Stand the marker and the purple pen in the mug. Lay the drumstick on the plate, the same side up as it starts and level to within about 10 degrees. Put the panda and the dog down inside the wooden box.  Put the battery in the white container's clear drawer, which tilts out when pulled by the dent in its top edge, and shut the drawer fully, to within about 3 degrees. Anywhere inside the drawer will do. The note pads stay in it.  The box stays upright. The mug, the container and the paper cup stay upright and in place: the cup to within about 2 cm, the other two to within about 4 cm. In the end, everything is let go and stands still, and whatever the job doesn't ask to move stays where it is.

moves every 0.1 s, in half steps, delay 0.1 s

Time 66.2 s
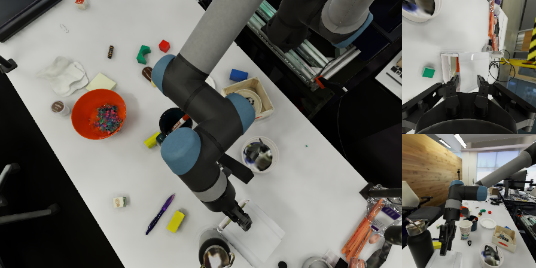C573 R526662243546576455555436447044

R503504500
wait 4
R500502503
R496502505
R490502510
R485504513
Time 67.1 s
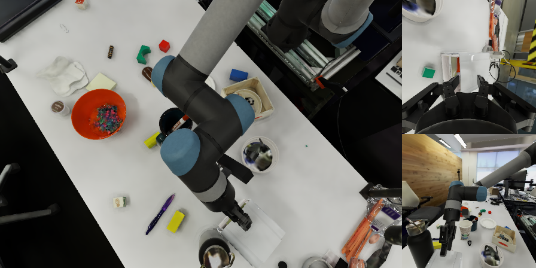C573 R526662244546577455556436447044

R478506521
R472508526
R470512530
R469514528
R470516527
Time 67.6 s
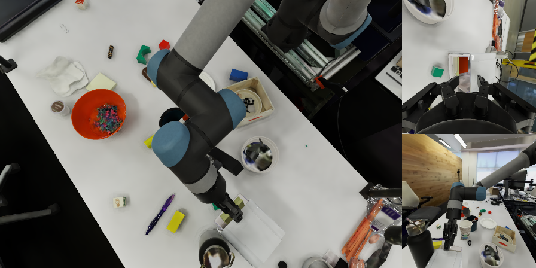C573 R521665249547577455555436447044

R471516524
R475518521
R479518518
R483516515
R487514512
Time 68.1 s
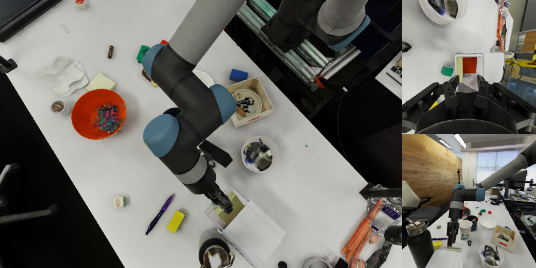C573 R516669254546577455555436447044

R490508507
R492504503
R496500501
R496500501
R496498501
